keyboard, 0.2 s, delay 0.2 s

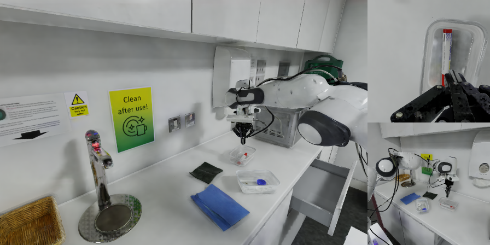R 336 426 912, 8 99 -8, -81 12 58, 0. Camera 539, 0 32 95, 100 0 0

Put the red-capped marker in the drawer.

> d1 f23 i1 j1 z30
